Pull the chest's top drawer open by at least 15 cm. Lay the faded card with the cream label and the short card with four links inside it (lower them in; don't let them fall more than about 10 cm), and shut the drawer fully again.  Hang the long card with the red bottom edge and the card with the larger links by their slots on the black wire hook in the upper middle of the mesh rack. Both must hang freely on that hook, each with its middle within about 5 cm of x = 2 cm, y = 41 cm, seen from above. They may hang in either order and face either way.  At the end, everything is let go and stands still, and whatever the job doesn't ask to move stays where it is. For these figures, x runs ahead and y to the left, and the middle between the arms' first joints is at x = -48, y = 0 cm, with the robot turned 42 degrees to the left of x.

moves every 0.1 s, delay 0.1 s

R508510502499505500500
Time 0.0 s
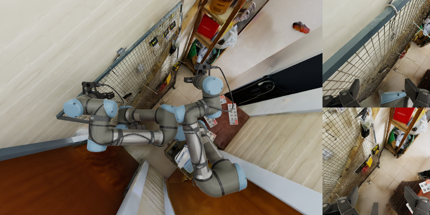C582 R557691323500589546600502496087 L413690301502588547600500497088

R515519503499510501500
R530537506498519501500
R537546508498524501500
R545556509497529501500
R546557509497529502500
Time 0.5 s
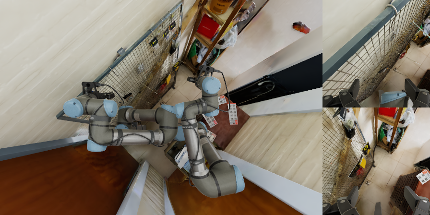C582 R567704325510590542596503473087 L413690301502588547600500497088

R548560509497530502500
R547559510497530502500
R545561508497531501500
R544561507497531500500
R541565504497532499500
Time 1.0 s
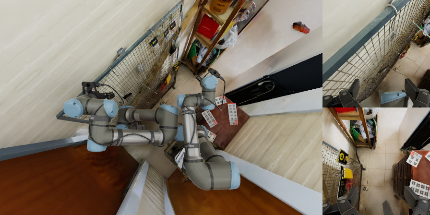C582 R588731329525592530573503432087 L413690301502588547600500497088

R538566503497532498500
R533569499498533496500
R529569498498532495500
R524571494498533493500
R521572493498532492500
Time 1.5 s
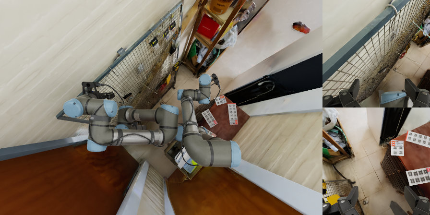C582 R603761330540591510530497405087 L413690301502588547600500497088

R515573489498533490500
R512574488498532489500
R506574485498532488500
R504574484498531488500
R502573484498531487500
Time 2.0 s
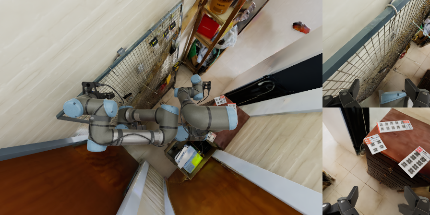C582 R609794324553583483479493402087 L413690301502588547600500497088

R502573484497531487500
R502568485497529488500
R501563486498527489500
R501547489498520492500
R501535492499514494500
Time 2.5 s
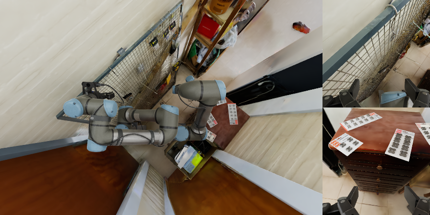C582 R610827317553571454435499424087 L413690301502588547600500497088

R501516496499507497500
R500508498500503498500
hold
hold
hold
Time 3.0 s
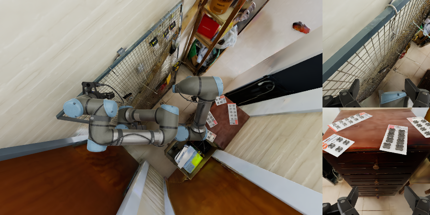C582 R610831316552569450431500428087 L413690301502588547600500497088

hold
R506510495498500498494
R512519490496500496494
R523537482492500492484
R529546478490500490489
R534556473488500488478
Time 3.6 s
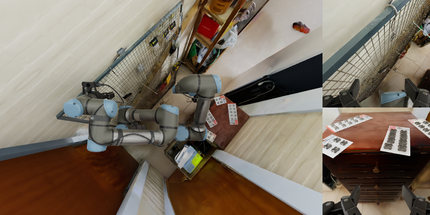C582 R617842311558560445431500428071 L413690301502588547600500497088

R535557471488500488488
R535553471490500489481
R535547470492500491492
R531533472496501495493
R528524473
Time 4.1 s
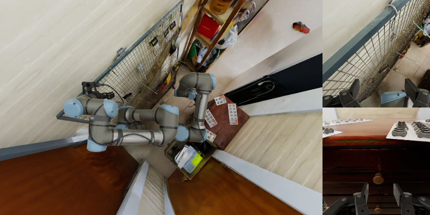C582 R631862299565543438431500427052 L413690301502588547600500497088

R520513481
R515509486
R507504494
R503502497
hold
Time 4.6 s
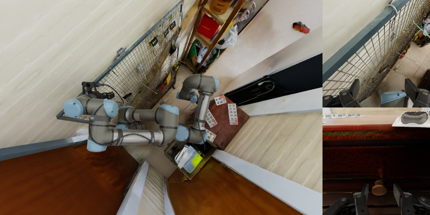C582 R638868292565542437431500428052 L413690301502588547600500497088

hold
R500500500500500500460
R500500500500500500460
R500500500500500500460
R499500500500500500474
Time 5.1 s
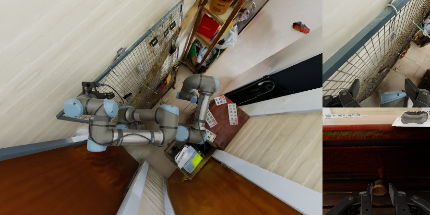C582 R638868292565542437431500428032 L413690301502588547600500497088

R500500500500499500482
R500500500500499500482
R497500503500500500482
R493500507
R487500513
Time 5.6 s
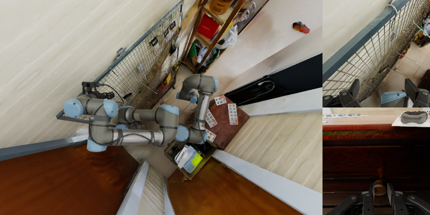C582 R637868293566542437431500428029 L413690301502588547600500497088

R483500516
R477500522
R473500525
R469500530
R467500531
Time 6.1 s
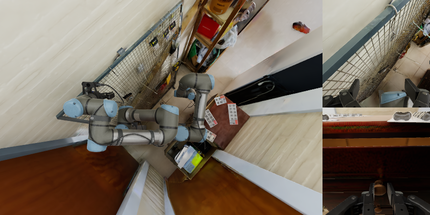C582 R627868302566542437431500428029 L413690301502588547600500497088

R466500532
R466500532
R466500532
R466500532
R466500532
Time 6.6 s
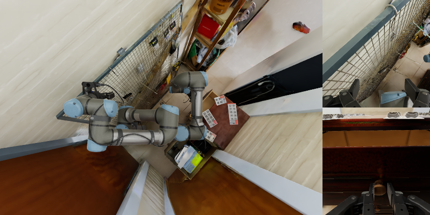C582 R614868315566542437431500428029 L413690301502588547600500497088

R467500531
R469500530
R470500528
R474501525
R477501522
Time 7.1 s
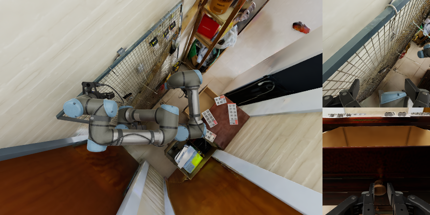C582 R599868330565542437431500428029 L413690301502588547600500497088

R483501516
R487501513
R493501506
R497501503
hold
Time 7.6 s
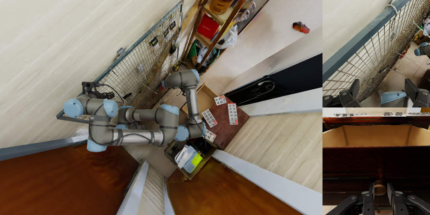C582 R594868335565542437431500428029 L413690301502588547600500497088

hold
R499501501500500500514
hold
R498500501500500500524
R498500501500500500517
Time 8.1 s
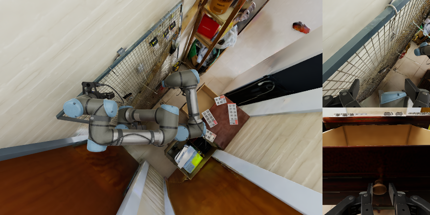C582 R594868335565542437431500428039 L413690301502588547600500497088

R494496506500500500510
R489492510
R486479513502499503504
R486467514505498506500
R491448510510496511514
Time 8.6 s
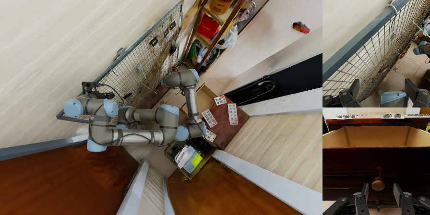C582 R590864338565544438431500427054 L413690301502588547600500497088

R494438506512496514510
R502429502514493518520
R508428502515491520510
R530440494513485523514
R547454489511481524500
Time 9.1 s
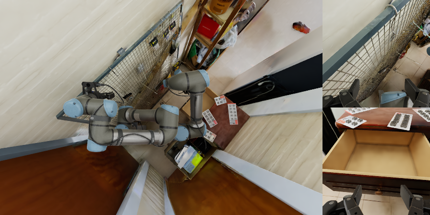C582 R590836340556570456440498420076 L413690301502588547600500497088

R564477481506478523505
R568487481505477521500
R571496479503477520500
R571496479504476520500
R571497478504477519500
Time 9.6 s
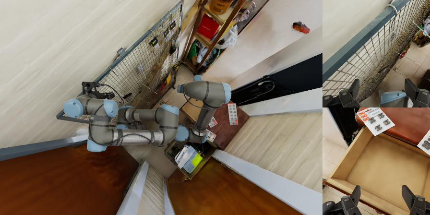C582 R622827331537591482476491403080 L413690301502588547600500497088

R571497478504477519500
R571496479504477519500
R570497479503476520500
R567499479503478519500
R565501480503479517500
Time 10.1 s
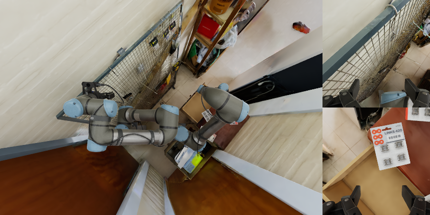C582 R654825321511599497516495401080 L413690301502588547600500497088

R551514483502486512500
R539525488502491507500
R522530492500498503500
R517525495
R507514497
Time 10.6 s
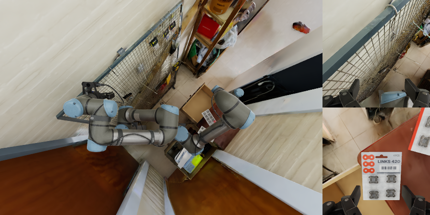C582 R670834316500600499529500404080 L413690301502588547600500497088

R504506498
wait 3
R502504500
R504508500
R503510501
R501508500
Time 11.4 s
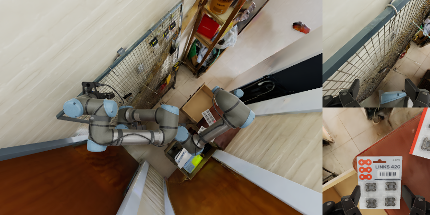C582 R672838315500600499529500404080 L413690301502588547600500497088

R500504500
hold
R500500500500500500465
R500501500499500501465
R500500500499500501466
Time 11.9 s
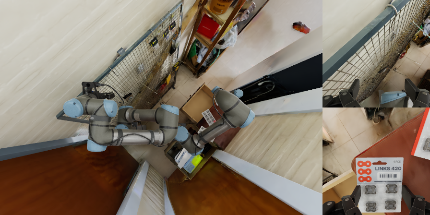C582 R672839315500600499529500404072 L413690301502588547600500497088

R500500500500500500481
R499500500500500500482
R499500500500500500482
R499487500500500501482
R500474500
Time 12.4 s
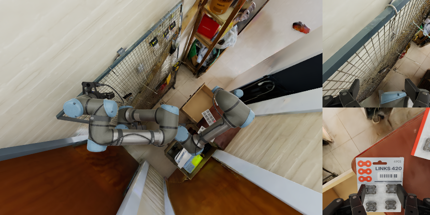C582 R672839315499600499529499404063 L413690301502588547600500497088

R489463505500496500490
R478463509500492499490
R457475518500484499490
R445486523501480500490
R433496528501475500490
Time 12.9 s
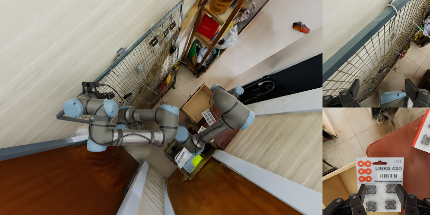C582 R659826320500600499544499410063 L413690301502588547600500497088

R430498528501475500490
R440520525500477499490
R452541520500480500490
R475564511500487500490
R488572504500493500490
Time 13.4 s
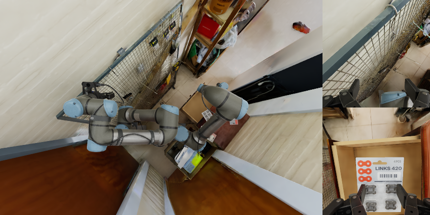C582 R636835330500600500569500428063 L413690301502588547600500497088

R499578500
R499578500
R500577501
R499576500
R500563500
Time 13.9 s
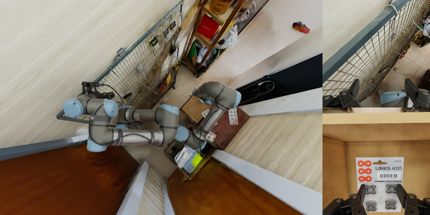C582 R635869330500600500572500430063 L413690301502588547600500497088

R499551500
R500531501
R500521501
R500508500
R500504500
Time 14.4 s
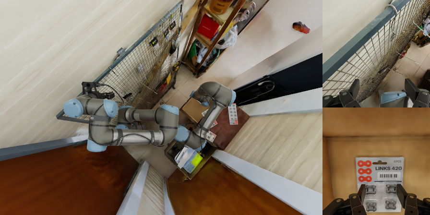C582 R634887330500600500572500430063 L413690301502588547600500497088

hold
hold
R500500501500499500514
hold
R500498500500499500517
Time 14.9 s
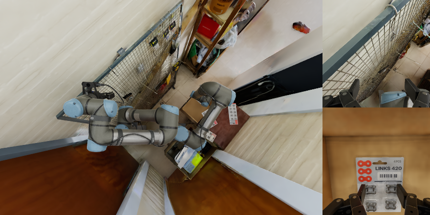C582 R634887330500600500572500431067 L413690301502588547600500497088

R500497500500500500511
R500487500
R500477501
R500455501
R500441501
